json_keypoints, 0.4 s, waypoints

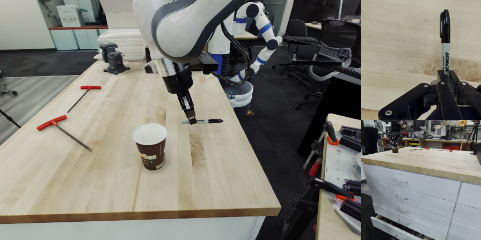R 518 205 82, -23 -20 -95, -68 73 1, 10. Camera 270 623 408, 47 -68 -56, -82 -57 -1
{"arm": {"points": [545.8, 228.8, 196.5, 528.2, 193.7, 82.1, 507.7, 215.7, 82.4]}}

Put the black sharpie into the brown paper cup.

{"arm": {"points": [528.3, 232.9, 289.0, 534.6, 253.9, 170.6, 517.4, 263.8, 173.1]}}
